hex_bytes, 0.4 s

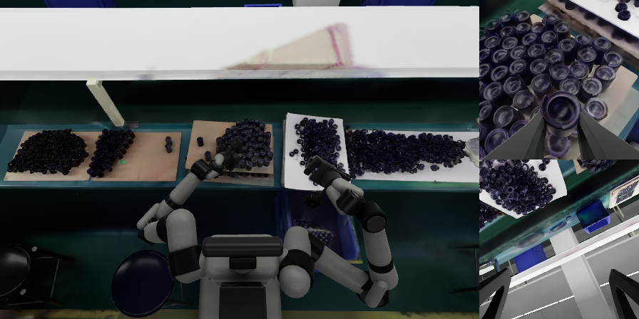R 274 775 397, 1 61 79, -86 -40 32, 89. L 6 1028 588, 60 57 56, 65 7 -76, 26. Camera 1197, 1 88 48, 100 -1 0

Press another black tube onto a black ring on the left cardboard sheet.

8008008008008008000255E43A557C97584268FFFF
